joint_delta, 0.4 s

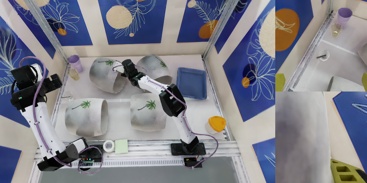R joints 40 130 104 0 17 -45, 530 72 180, 85 33 -42, 53 -43 73, 11. L joints 26 67 96 -70 0 1, 258 428 383, 67 32 -67, 44 -90 0, 93. Camera -153 -22 988, 50 1 -86, -2 -100 -2

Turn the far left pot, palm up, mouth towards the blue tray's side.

R469549575518290372489
